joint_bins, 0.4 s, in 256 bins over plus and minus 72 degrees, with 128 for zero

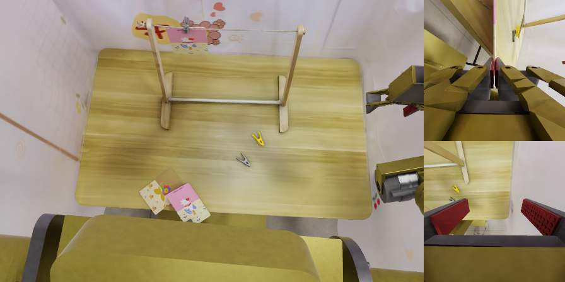R joints -58 85 -109 115 24 -142 -147, 419 -423 357, 2 1 -100, 0 -100 -1, 83. L joints -34 -98 -89 77 -111 -48 -110, 110 69 42, 56 -69 -46, 29 -36 89, 1. Camera 66 -11 1170, 28 2 -96, 9 -100 0

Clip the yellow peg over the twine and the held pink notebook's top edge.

128 128 128 128 128 128 128 255 128 130 132 130 126 132 127 0
